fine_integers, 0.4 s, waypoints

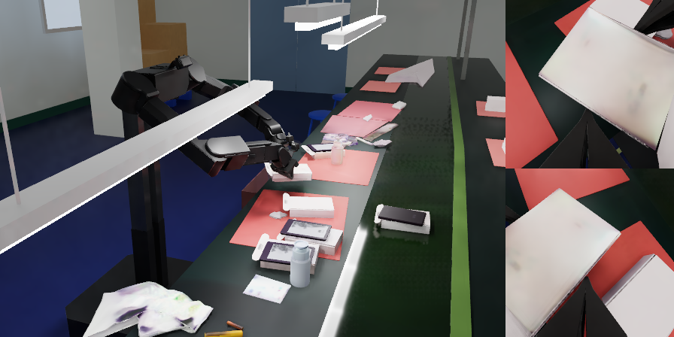R 492 161 97, 25 54 -81, 91 -41 1, 0. L 426 303 93, 49 -33 -81, -55 -83 0, 0. Camera 1007 -1658 821, -33 88 -34, 94 35 0
49246,16077,9683,-22738,-14723,-7552,0,42620,30338,9257,27034,-8180,8866,0

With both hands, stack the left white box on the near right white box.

48902,16692,10576,-22380,-14718,-7666,0,42999,29265,10236,26730,-8322,9110,0
